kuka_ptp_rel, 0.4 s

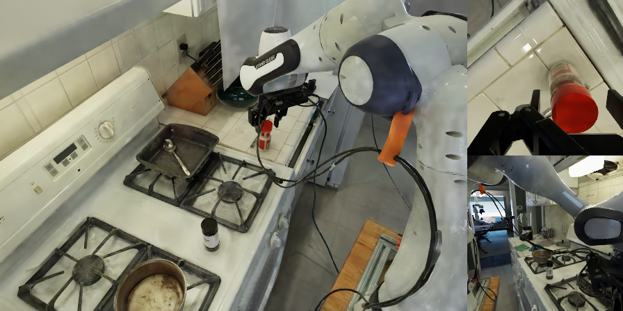R joints -22 25 -10 -107 5 131 -6, 544 -327 104, -1 0 -100, 46 89 0, 72. Camera 155 390 777, 42 -57 -71, -80 -60 0

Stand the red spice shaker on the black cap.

PTP_REL {A1 0.01, A2 0.06, A3 -0.11, A4 0.15, A5 0.27, A6 -0.22, A7 0.09}
GRIP(32.1)
